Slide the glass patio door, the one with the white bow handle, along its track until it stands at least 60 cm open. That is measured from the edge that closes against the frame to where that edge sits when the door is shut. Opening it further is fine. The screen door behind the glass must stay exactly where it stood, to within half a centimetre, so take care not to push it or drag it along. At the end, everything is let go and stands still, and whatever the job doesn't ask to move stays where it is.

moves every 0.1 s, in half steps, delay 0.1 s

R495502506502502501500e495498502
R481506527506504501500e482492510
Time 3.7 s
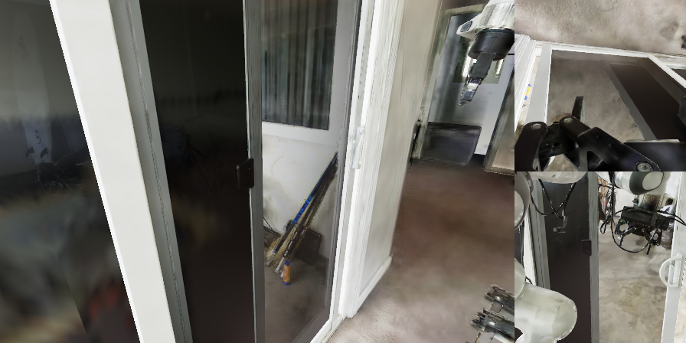C520 R630517413474596494442480421086e688450305

R461516557514510502500e462486520
R436526592521516503500e439478536
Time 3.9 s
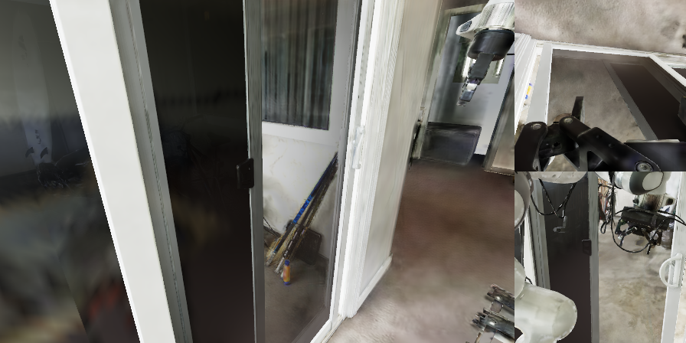C520 R629517415474596496442481421086e687449305

R420542617527520504500e417474552
R411556635529524504500e403474568
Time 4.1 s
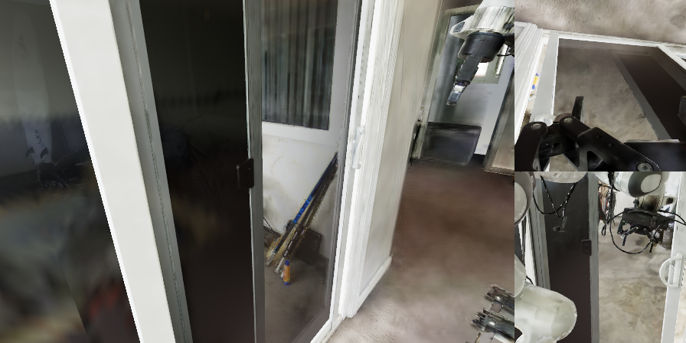C520 R624519421473596502440485422086e683448307

R409568645531528505500e397476580
R415576646530528507500e401484591
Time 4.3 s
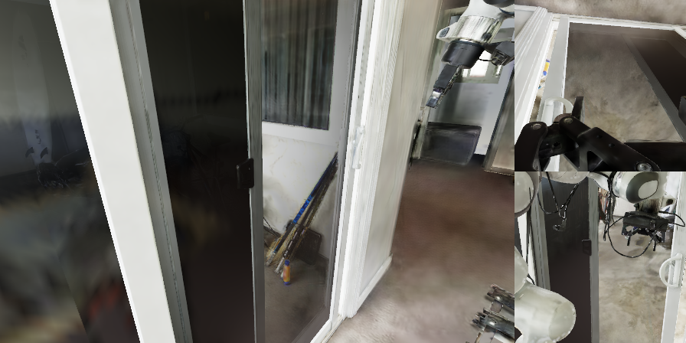C520 R616524433472595514435492425086e675446313

R425578639527528508500e408490594
R436576625524528509500e421498591
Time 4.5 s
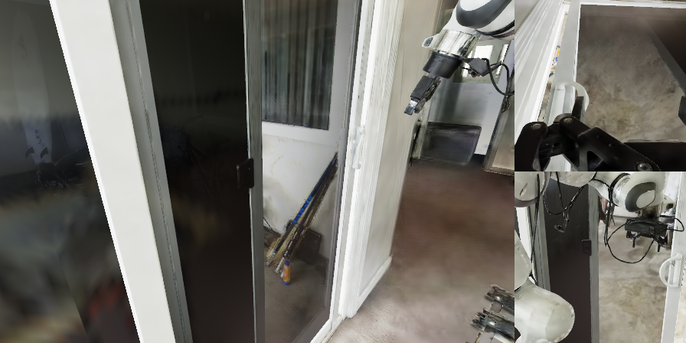C520 R611528441471593521431495427086e670445317

R451566607522526510500e436504583
R463552586517522510500e450506570
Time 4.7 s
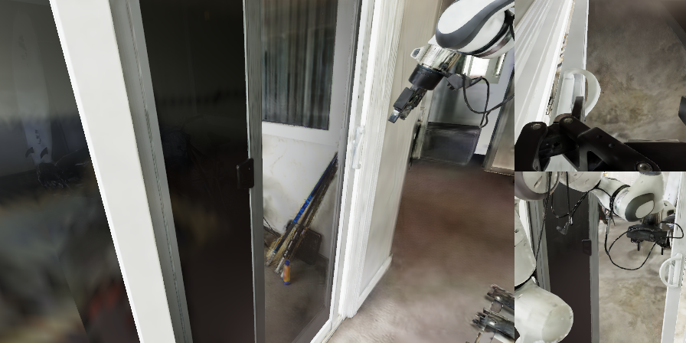C520 R606534449471591529427499432086e664445324

R476532562513516510500e467506549
R487512538507512508500e481504527
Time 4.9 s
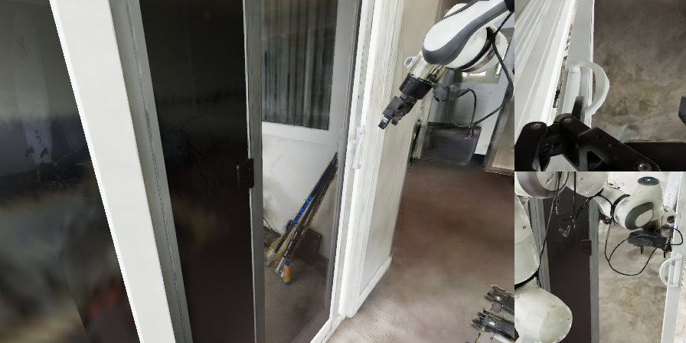C520 R603540456471589535423500436086e660445330

R494498523505508504500
R495488515503504503500
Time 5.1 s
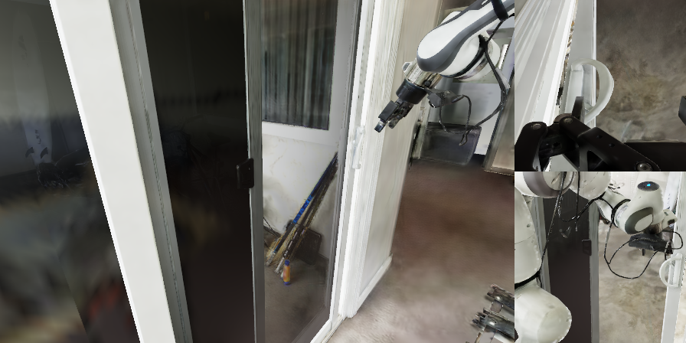C520 R603542457471589536422500437086e659445331

R494486513
R494488513
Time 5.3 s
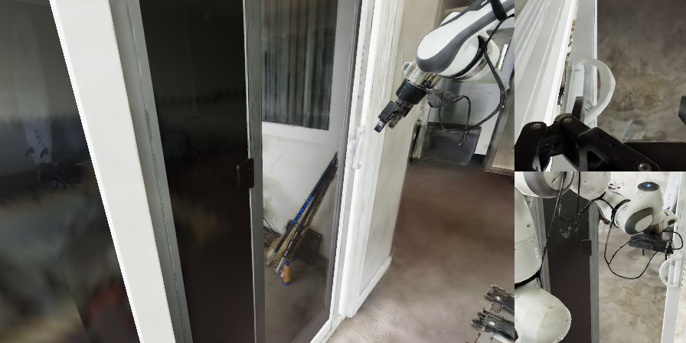C520 R603541457471589536422500437086e659445331

R495490511
R496492509
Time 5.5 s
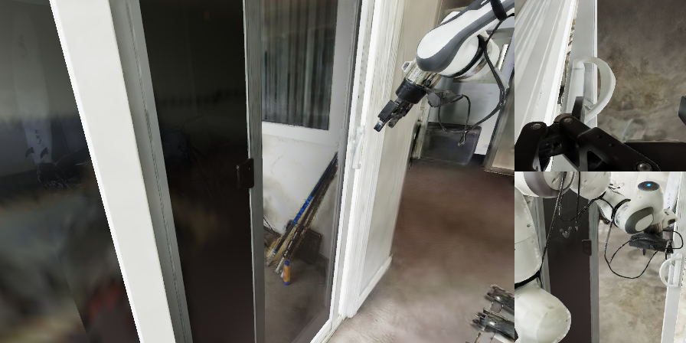C520 R603541458470588536422500437086e659445331

R497496507
R497498505
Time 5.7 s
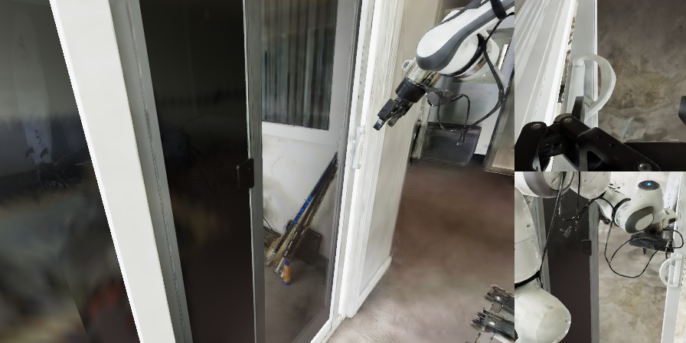C520 R602540458470588537422500438086e659445331

R498502504
hold
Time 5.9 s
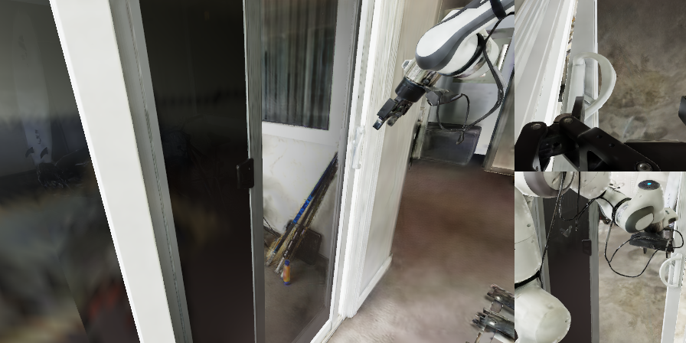C520 R602540459470588537422499438086e659445331

hold
hold
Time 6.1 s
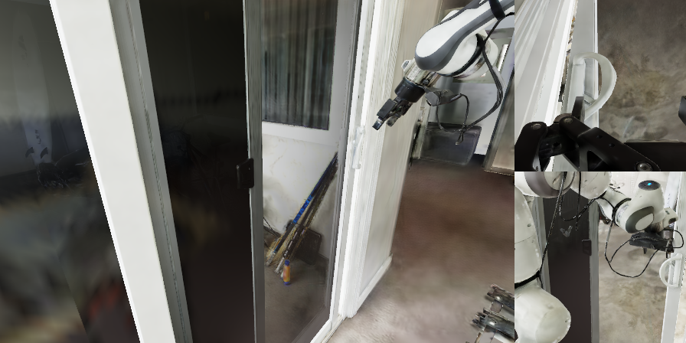C520 R602540459470588537422499438086e659445332

hold
hold
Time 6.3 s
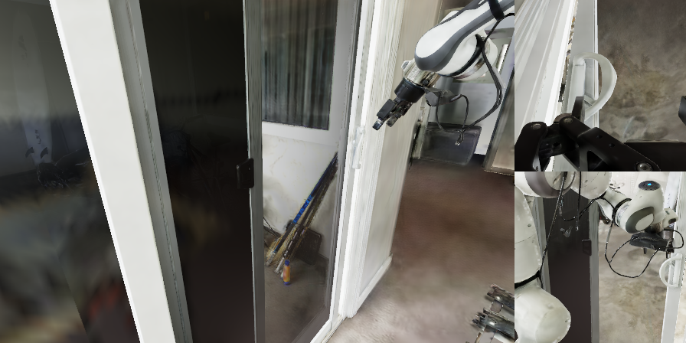C520 R602540459470588537422499438086e659445332

hold
R495514506500500500470
R491528514500500500470
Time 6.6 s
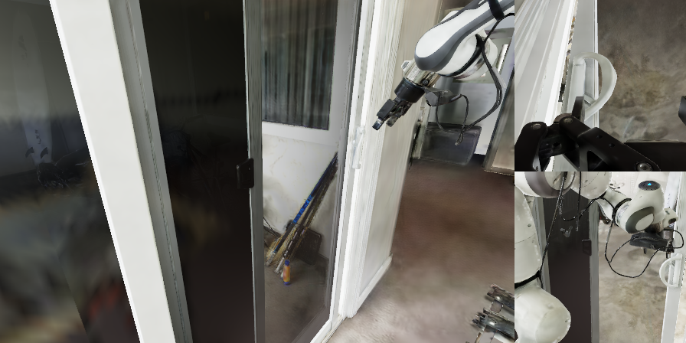C520 R602540459470588537422499438085e659445332

R483558532500500500472
R476582546500500500483
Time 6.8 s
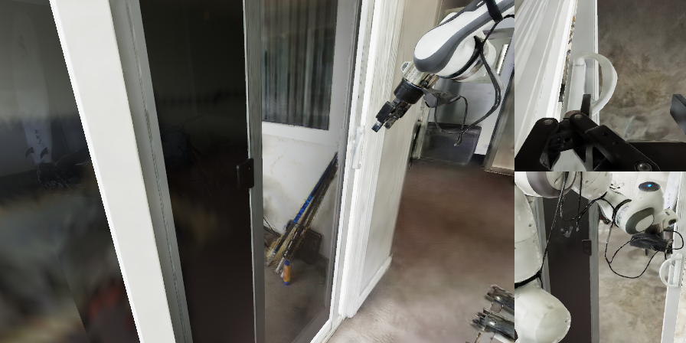C520 R602542460470588537421499438069e658446334

R471600559501498498493
R465610566
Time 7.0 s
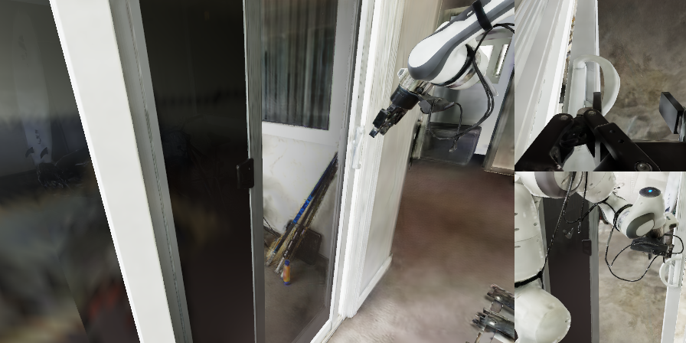C520 R600547462470588538420499440056e656447338

R464604565501494498500
R463596562503494499500
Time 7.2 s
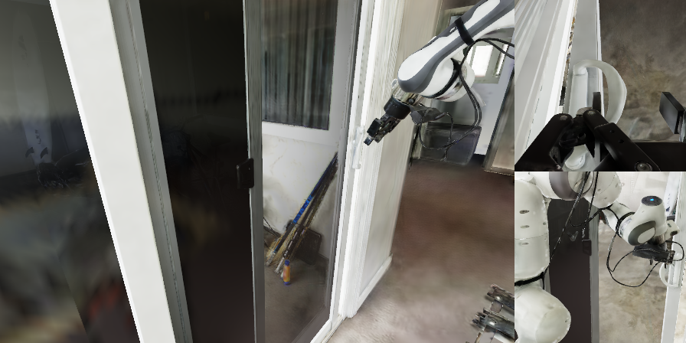C520 R598555466470588538420499440056e653449345

R467576553503494499500
R471562544503494499500
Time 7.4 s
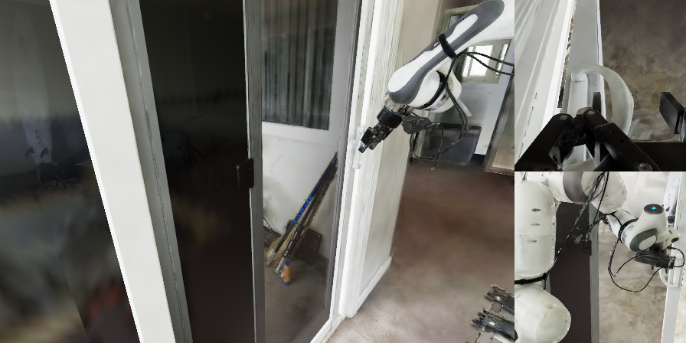C520 R596563470470588537420498440056e650452352

R479542532503494499500
R484528526503494497500
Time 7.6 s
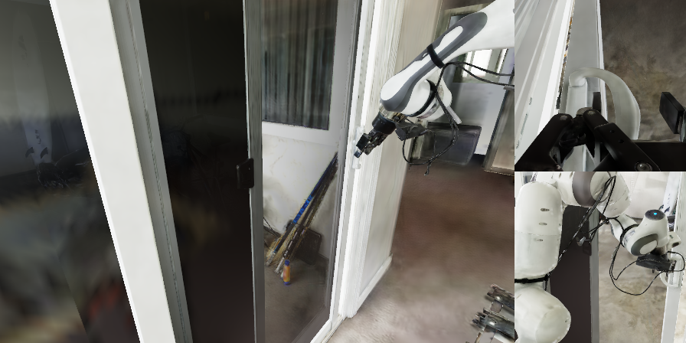C520 R594568474470588537420498440056e648455358

R491514516503494497500
R493504510503492497500
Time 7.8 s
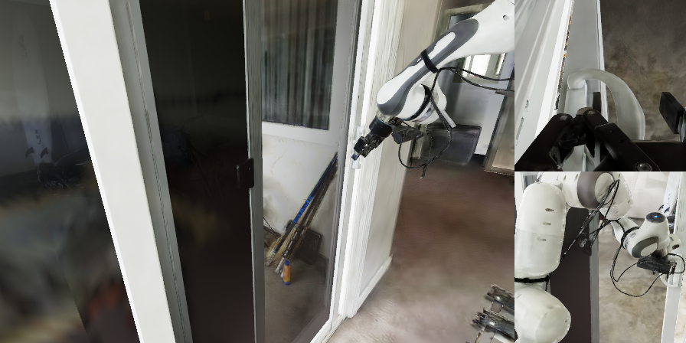C520 R593570475470588537420498441056e647456359

R496500505503492497491
R497498503503492497491
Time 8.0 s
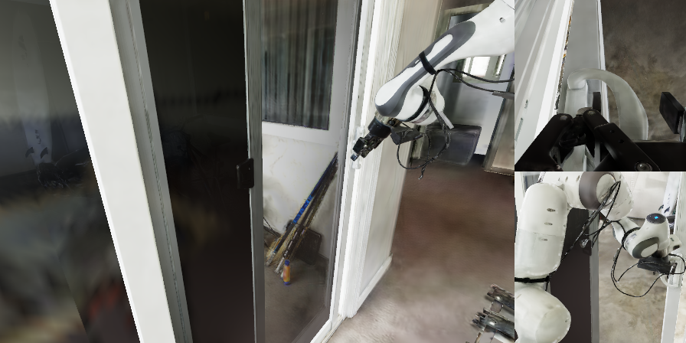C520 R593570475470588538420498440056e647457360

R499498502502494496478
R500498500501494498486
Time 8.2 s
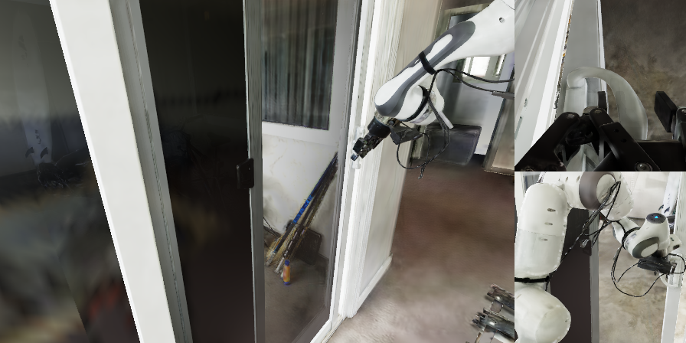C520 R593570476470588538420498440045e647457360

R500500500501494498460
R501502498501496498465
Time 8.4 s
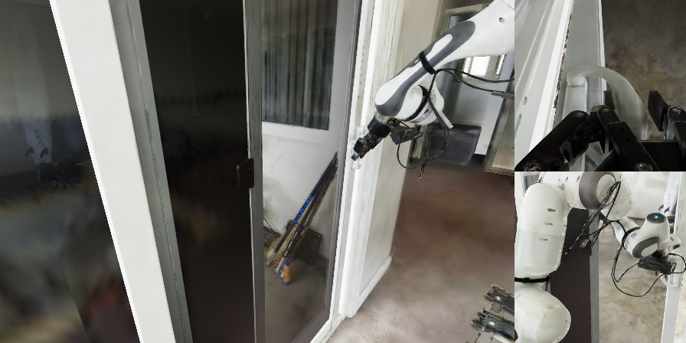C520 R593570476470588538421499439033e647457360

R501502498500498500468
R497502497500500500475
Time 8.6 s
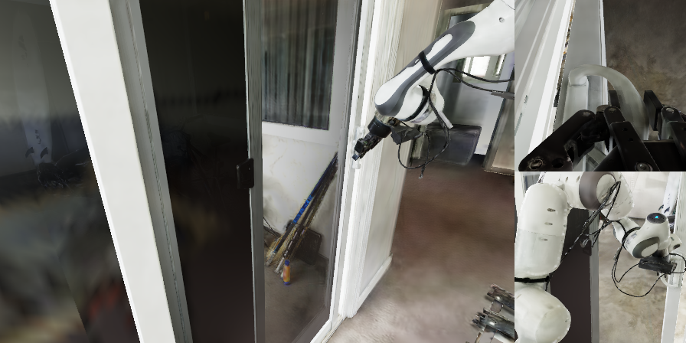C520 R593570476470587538421500438026e647457360

R492502490498498499474
R483502484497498501474
R473502472
R462502463495496502490
R454502452495496502490
R444502444492494503490
R438502438492494503490
R432502431491494505490
R432502431491494505490
R432502431491494505490
R432502431491494505490
R432502431491494505490
R432502431491494505490
R432502431491494505490
R432502431491494505490
R432502431491494505490
R431502431491494505490
R428502427491494505490
R423502423489494504490
R420502419489492504490
R414502414489492504490
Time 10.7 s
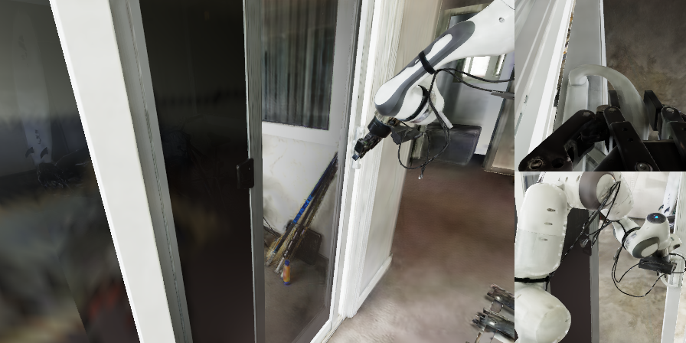C520 R593570476470587538421500438026e647457360

R408502409489492506490
R400502401489492506490
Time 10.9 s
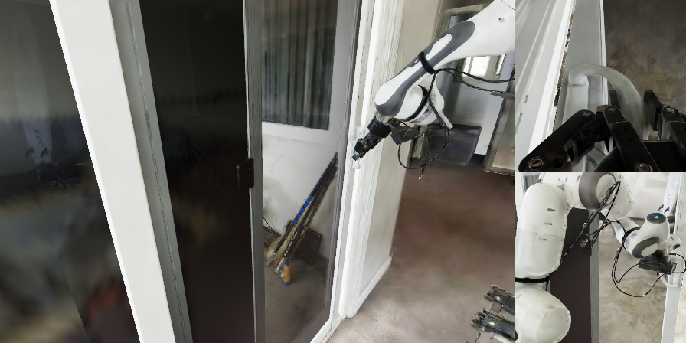C520 R593570476470587538421500438026e647457360

R393502393489492506490
R382502384487492505490
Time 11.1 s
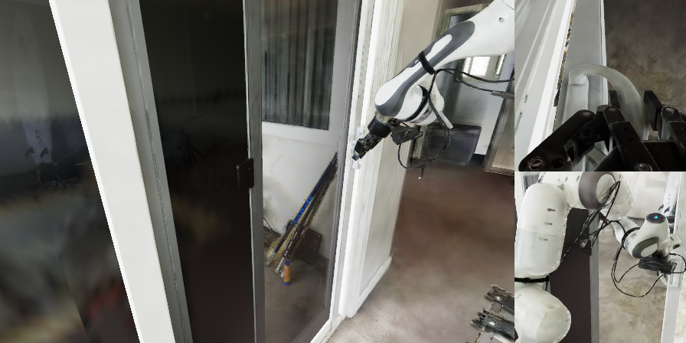C520 R593570476470587538421500438026e646457360

R373502373486492507490
R362502364486492507490
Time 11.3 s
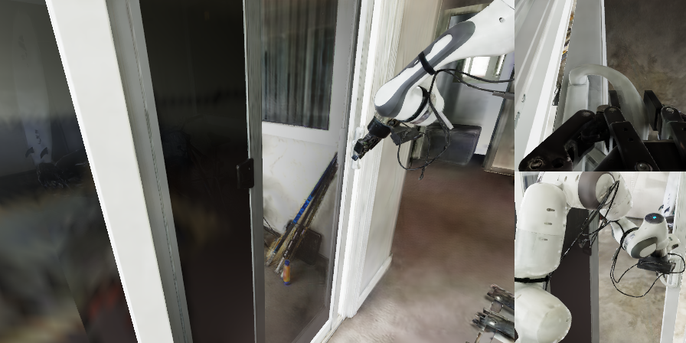C520 R592570475470587539421501438026e646457360

R355502356486492507490
R344502347484492506490
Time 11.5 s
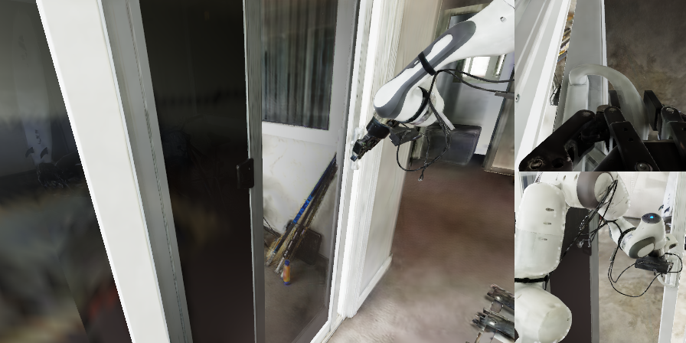C520 R590570473470587539421501438026e645456359

R338502340484492506490
R331502332486492507490
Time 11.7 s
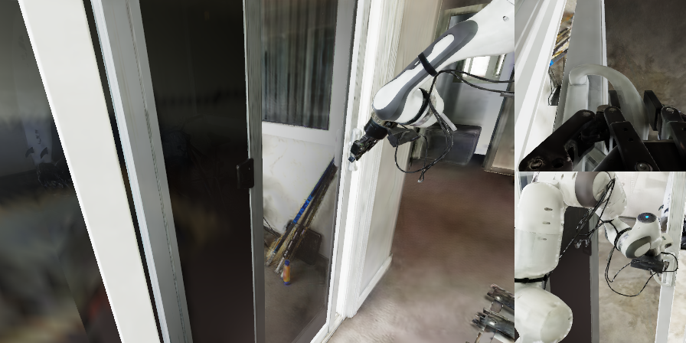C520 R586570470470587539421501438026e645456357

R324502327486492507490
R323502326486492507490
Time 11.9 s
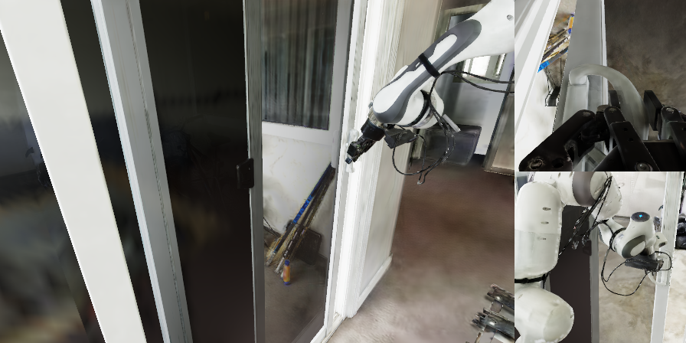C520 R582570465470587539422501438026e644455355

R321502325486492507490
R324502327486494507490
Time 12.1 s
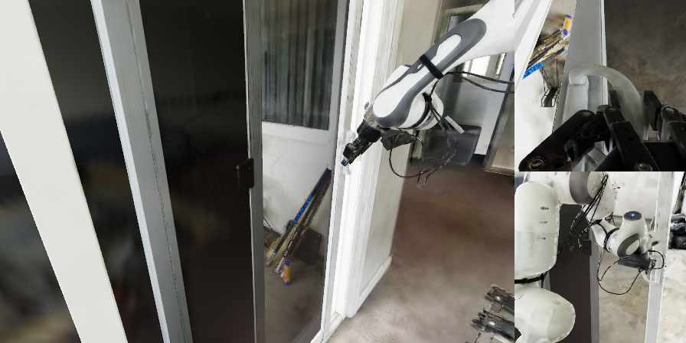C520 R576570459470588538422500437026e642454353

R327502330488494508490
R332502335490496508490
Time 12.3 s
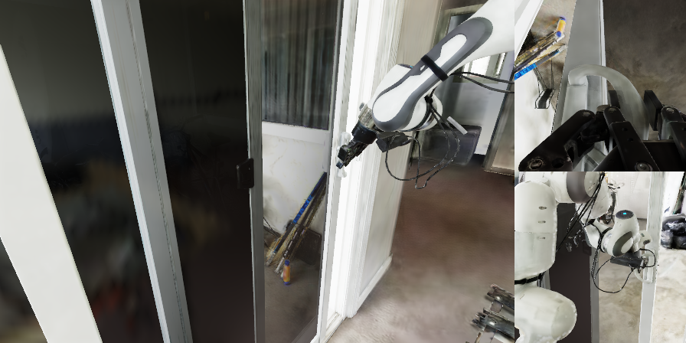C520 R568570451470588536423500437026e641454350

R337502342490496507490
R344502347492498507490
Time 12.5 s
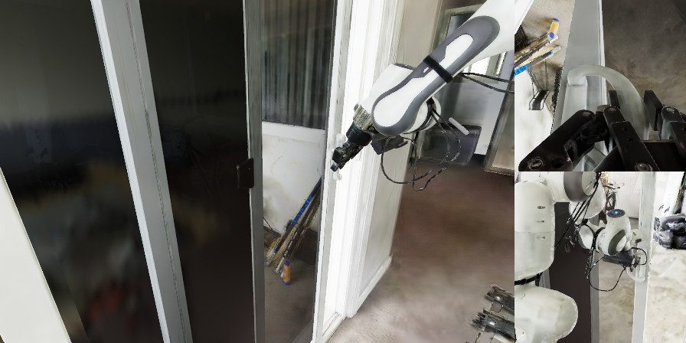C520 R561570445469588535423499436027e639453348

R348502353492498507490
R354502358492498507490
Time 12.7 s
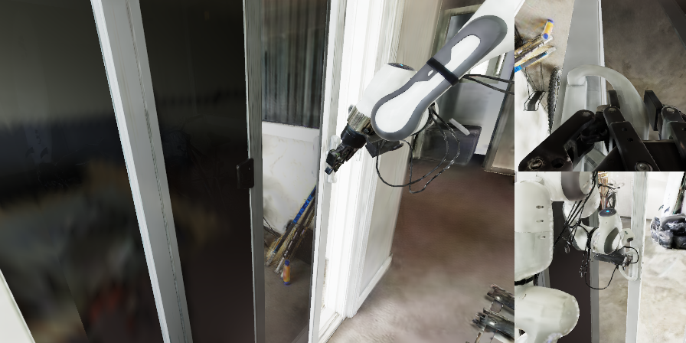C520 R556570440469588535423499436027e638453346

R357502361492498507490
R360502363493500506490
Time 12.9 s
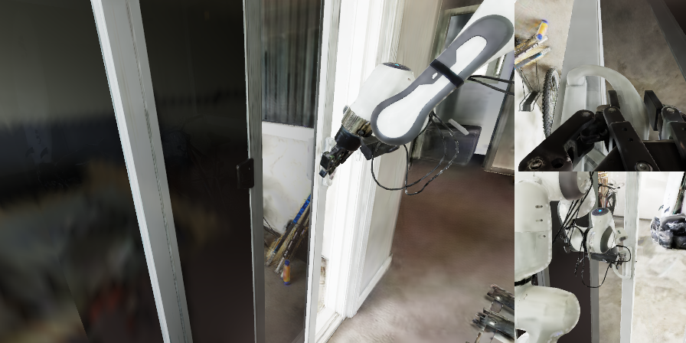C520 R550570434469588535424498436027e637453345

R361502366493500506490
R361502366493500506490
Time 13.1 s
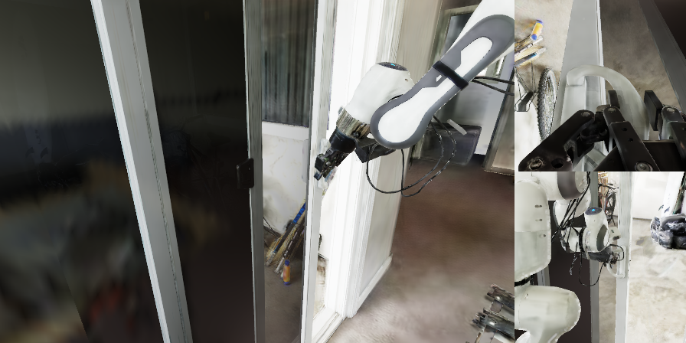C520 R545570429469588534424498435027e635453343

R360502365493500506490
R360502365495500506490
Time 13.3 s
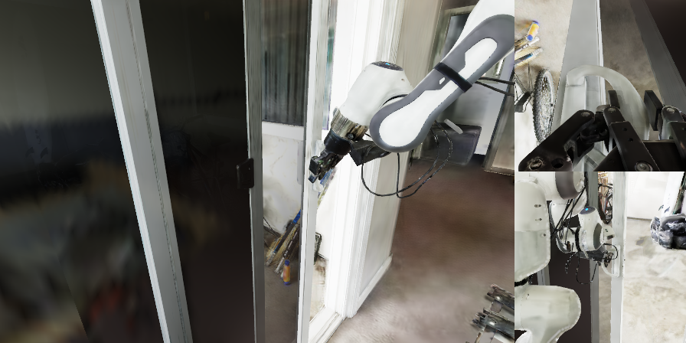C520 R539570423469589534424498435027e633453341

R359502362495502506490
R357502361495502506490
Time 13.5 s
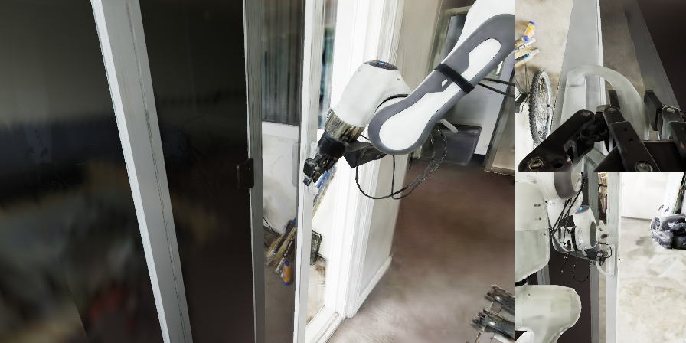C520 R534570418469589534424498435027e631454340

R355502361495500506490
R355502361497500507490
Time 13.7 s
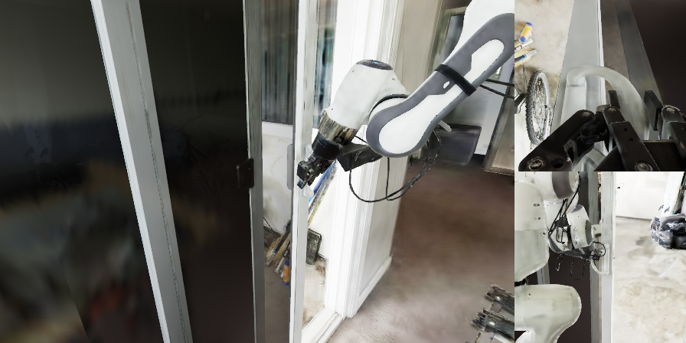C520 R528570413470589534424499435027e629454338

R355500361496500509490
R355500361496502509490
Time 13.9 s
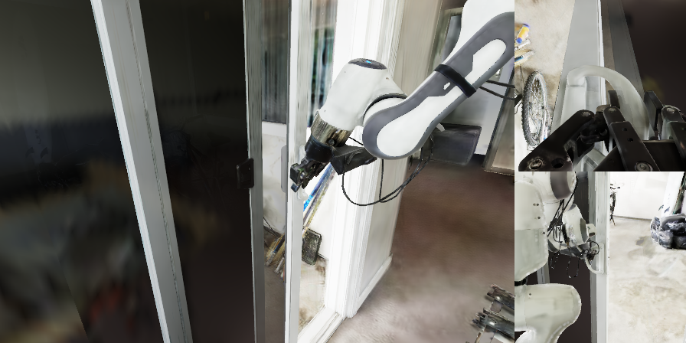C520 R524570409470589534424499435027e628455337

R355500361496502509490
R357500361496502509490
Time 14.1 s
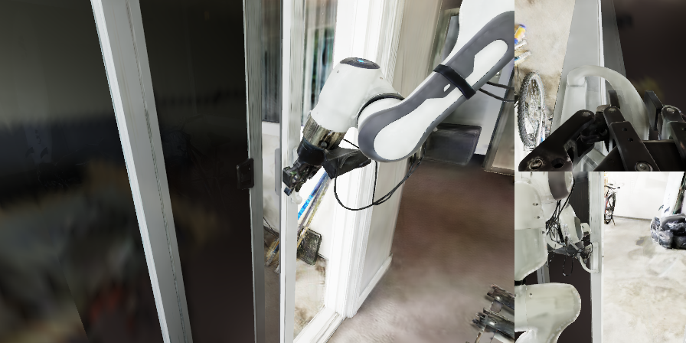C520 R519570403471590533424499435027e626456336

R356500363497502512490
R358500364497502512490
